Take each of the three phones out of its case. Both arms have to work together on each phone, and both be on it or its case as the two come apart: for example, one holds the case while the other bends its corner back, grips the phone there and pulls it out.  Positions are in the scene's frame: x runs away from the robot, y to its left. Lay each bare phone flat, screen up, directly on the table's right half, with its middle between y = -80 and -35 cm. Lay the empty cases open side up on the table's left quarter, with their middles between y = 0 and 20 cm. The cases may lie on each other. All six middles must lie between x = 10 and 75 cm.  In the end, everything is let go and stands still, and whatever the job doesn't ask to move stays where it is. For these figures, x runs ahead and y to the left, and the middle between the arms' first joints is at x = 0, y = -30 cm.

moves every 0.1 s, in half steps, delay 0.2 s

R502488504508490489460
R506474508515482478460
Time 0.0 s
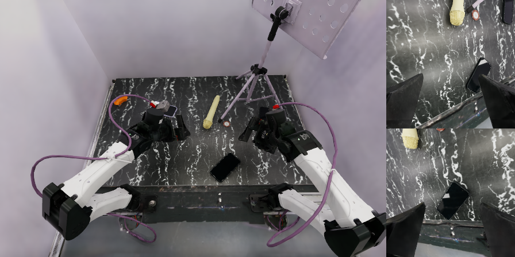C559 R556671340480579558589540476090 L481669349549561562584449483091

R507462513523472470460
R512450520530468463472
R515442522533468460477
R516438524535466458489
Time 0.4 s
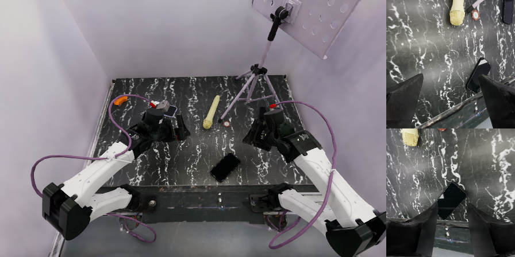C559 R555670340481578560593534485042 L481669349549561562584449483091

R516440524535468461500 L525514491500508508500
R519442524533470463500 L552526481499518516500
R516448521529476467500 L560532478498522520500
R512444522530476468500 L567530479500524523500
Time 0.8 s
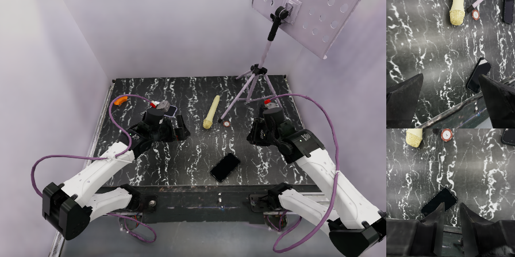C559 R556664341483573566598519504025 L482670348549562561585450482091

R509442525532476470500 L565518487506522523500
R509442525531478474500 L563508492510522521500
R509440525532478472500 L566512489509524522500
R509436525532476472500 L566518489508524524500
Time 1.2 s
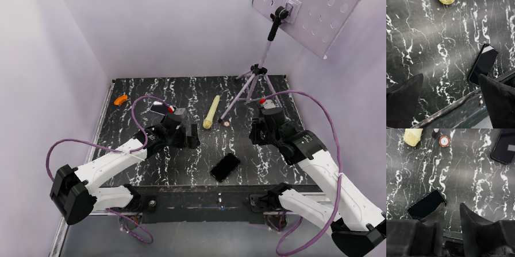C559 R557661342485569571598504518025 L493678342550570551587458473091

R506440525531478474500 L562516490508522524500
R508436524532476472500 L565520487506524525500
R506436525532476472500 L566522486506524525500
R505436524532478475500 L561518489506522523500
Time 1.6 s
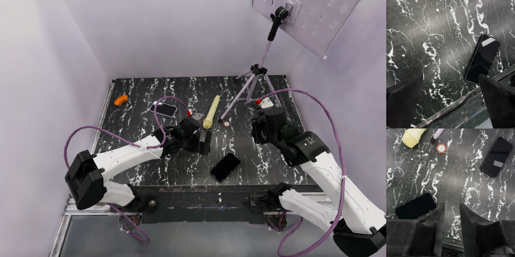C559 R558657344484564575595490528025 L504684338548576544586468461091

R505434524532476475500 L563522483505524524500
R505434524533476474500 L562526482505526527500
R503436523532478475500 L559520485505524524500
R503434523532476475500 L562526482506528525500
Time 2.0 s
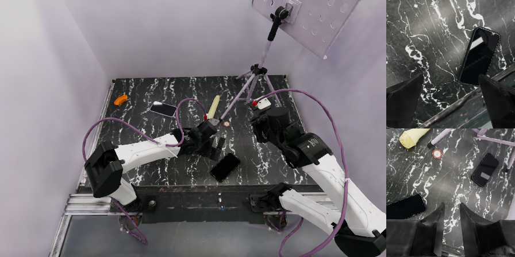C559 R558653345483559579589476538025 L515689335544581538584477451091

R503432523533476474500 L560528480505528527500
R503434523531478477500 L556524482505526527500
R502436521531476477500 L558526480503526525500
R502438521529478478500 L546524481503524525500
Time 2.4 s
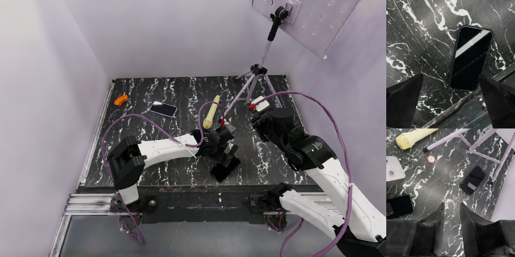C559 R559648346480553582581461544025 L526694331540586532579486440091

R499438518529478481500 L541522484505522524500
R500442517525482485500 L534518485503520523500
R499452516521486490500 L517510491503514517500
R499448516522484488500 L501502499503510511500
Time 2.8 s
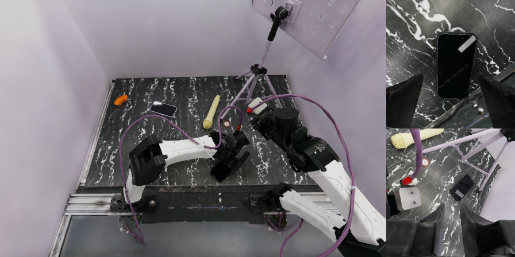C559 R559644347477548585571449548025 L536699327535590528573493432091

R499442516525480485500 L492496503504506507500
R502440516528478482500 L493494504506504506500
R500446514524482487500 L496492504504504504500
R496446513522484488500 L496492504504502504500
